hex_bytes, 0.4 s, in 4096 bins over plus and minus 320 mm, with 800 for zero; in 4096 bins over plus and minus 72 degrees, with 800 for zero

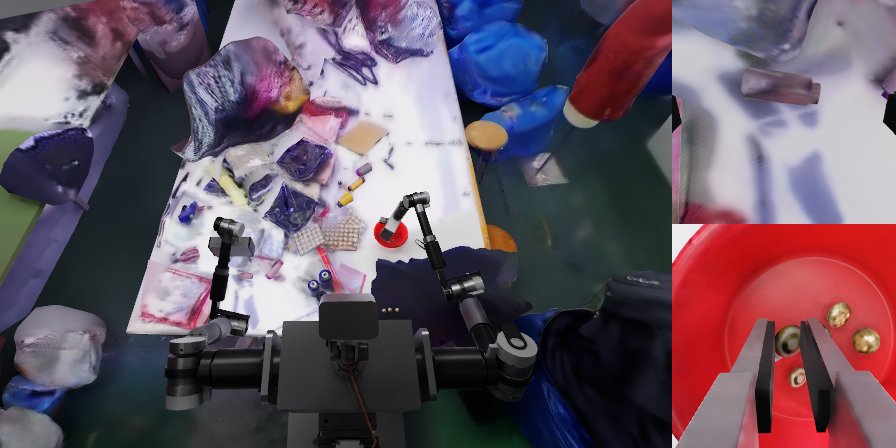R 201 1351 735, -16 98 9, 50 0 87, 10. L -417 1284 578, -3 100 1, 100 3 0, 82. Camera 1415, -2 87 50, 100 2 0

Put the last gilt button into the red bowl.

7E8802893800800800FFF800800800800800800001
